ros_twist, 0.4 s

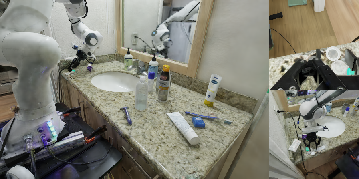R 334 458 39, -68 25 -69, 36 93 -2, 48. Camera -99 -579 382, 67 60 -44, 67 -74 3

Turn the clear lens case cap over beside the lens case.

twist: {linear: {x: -0.014, y: 0.006, z: -0.021}, angular: {x: 0.01, y: 0.00, z: 0.00}}
gripper: {position: 0.049}
